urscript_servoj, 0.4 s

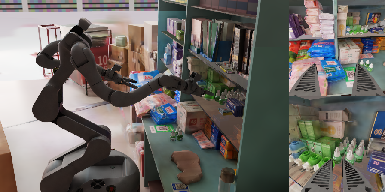R joints -21 -17 -15 -92 17 -48 16, 792 -74 340, 81 45 -38, 48 -88 0, 30. L joints 128 -3 -9 -163 -4 17 -6, 339 261 303, 92 0 -39, -1 -100 -2, 119. Base. Camera 217 -1794 966, 8 94 -34, 100 -9 0
servoj([-0.3662, -0.2884, -0.2593, -1.6118, 0.2970, -0.8296, 0.2863]) # right
rq_move(192) # right
servoj([2.2329, -0.0488, -0.1556, -2.8408, -0.0759, 0.3051, -0.1103]) # left
rq_move(3) # left
set_base([0.000, 0.000, 0.0000])

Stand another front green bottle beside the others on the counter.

servoj([-0.3515, -0.2825, -0.2650, -1.5874, 0.2941, -0.8180, 0.2886]) # right
rq_move(188) # right
set_base([0.000, 0.000, 0.0001])
